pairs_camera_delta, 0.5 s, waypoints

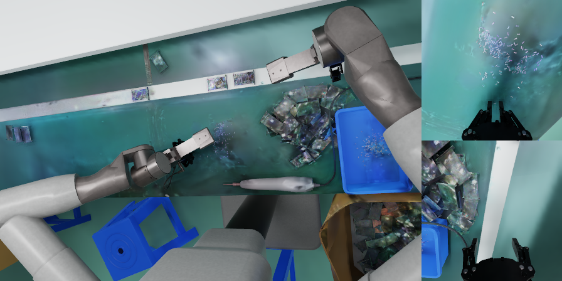R 298 -201 723, 32 -12 94, -27 -96 -3, 70. L -69 33 964, 33 -12 94, 48 87 -6, 14. Camera 895, -32 11 -94

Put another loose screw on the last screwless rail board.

R: position x=+0 y=+0 z=+0 rotation rx=+0.0 ry=+0.1 rz=-0.1 grip=+1 | L: position x=+0 y=-2 z=+6 rotation rx=+0.0 ry=-0.4 rz=+0.0 grip=+1
